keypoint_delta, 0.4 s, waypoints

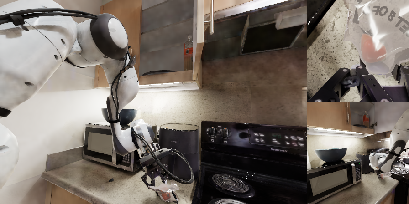R 49 364 611, 40 90 -15, -88 34 -33, 43. Camera 389, 0 -8 100, 100 -3 0

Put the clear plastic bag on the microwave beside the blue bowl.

R502502499463514485533486511
